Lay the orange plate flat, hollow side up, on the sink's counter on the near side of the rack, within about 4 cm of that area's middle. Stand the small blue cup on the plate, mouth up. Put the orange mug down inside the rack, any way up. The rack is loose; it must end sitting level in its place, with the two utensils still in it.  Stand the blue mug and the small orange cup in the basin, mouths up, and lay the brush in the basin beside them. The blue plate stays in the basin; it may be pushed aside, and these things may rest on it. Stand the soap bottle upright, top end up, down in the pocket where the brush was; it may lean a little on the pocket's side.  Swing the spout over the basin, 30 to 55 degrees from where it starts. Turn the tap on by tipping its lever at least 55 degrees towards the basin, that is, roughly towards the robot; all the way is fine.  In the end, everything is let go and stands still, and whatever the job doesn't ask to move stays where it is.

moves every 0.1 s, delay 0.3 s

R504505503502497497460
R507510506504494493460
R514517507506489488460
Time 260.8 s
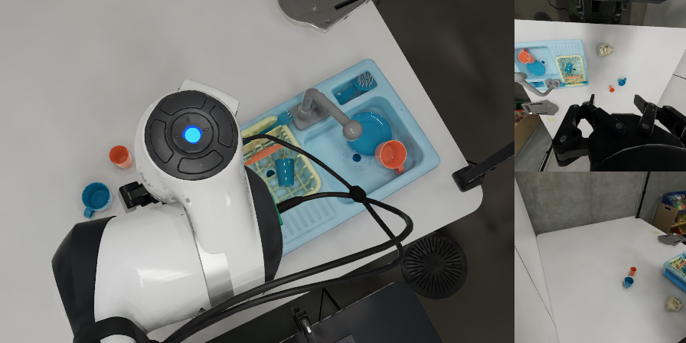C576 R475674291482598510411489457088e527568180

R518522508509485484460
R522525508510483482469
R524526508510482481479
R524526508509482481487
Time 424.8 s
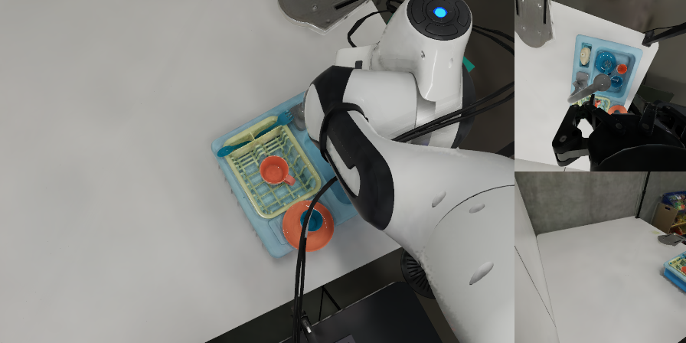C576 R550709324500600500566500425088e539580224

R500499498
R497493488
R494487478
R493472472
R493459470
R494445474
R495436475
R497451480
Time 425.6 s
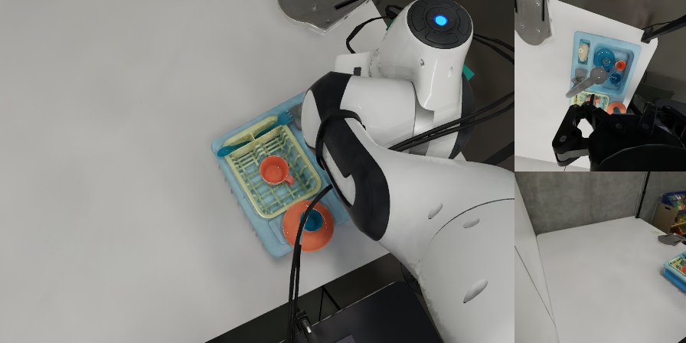C576 R548705320499600501565501424088e536577219

R499470484
R500489487
R500499490497500501500
R500502494
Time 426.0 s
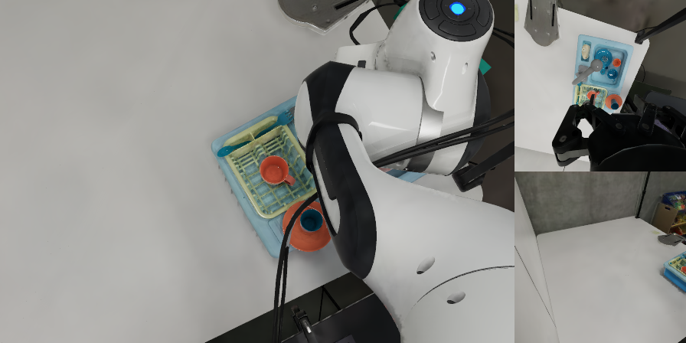C576 R547689317500600503565502424088e531573210

R500500498
hold
R499498502
R499498502
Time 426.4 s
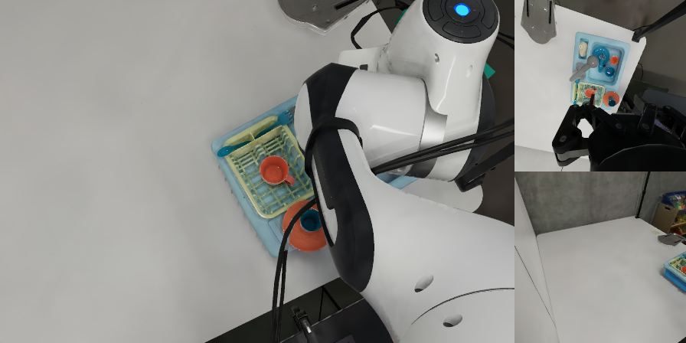C576 R547689314500600500565500424088e530572208

R500498502
R501498502
R501498502
R501498502
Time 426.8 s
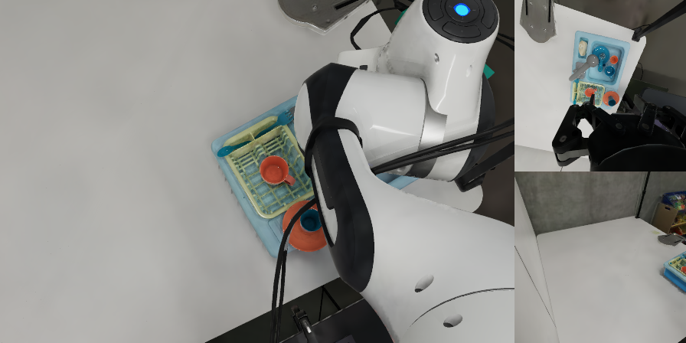C576 R547689314500600500565500424088e530572208

R500498502
hold
hold
hold
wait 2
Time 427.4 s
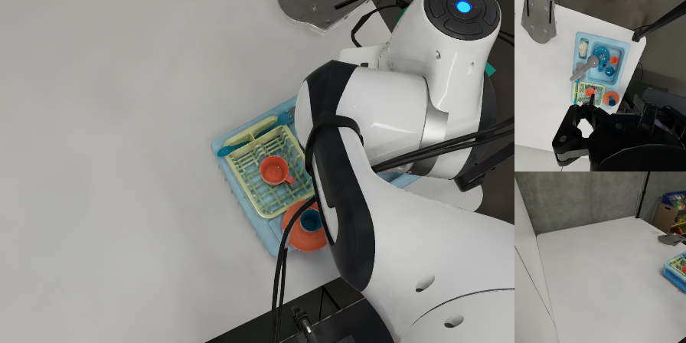C576 R547688314500600500565500424088e530572208

hold
hold
hold
hold
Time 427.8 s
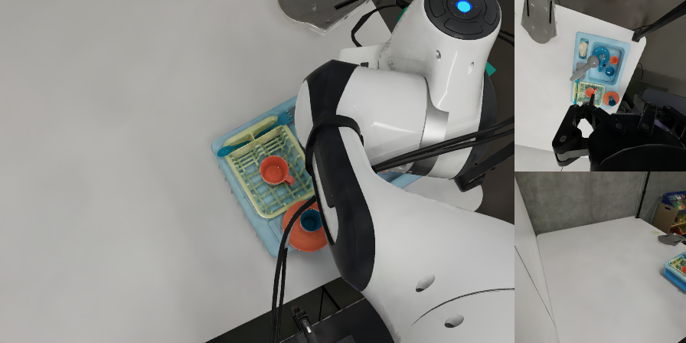C576 R547688314500600500565500424088e530572208

hold
hold
hold
hold
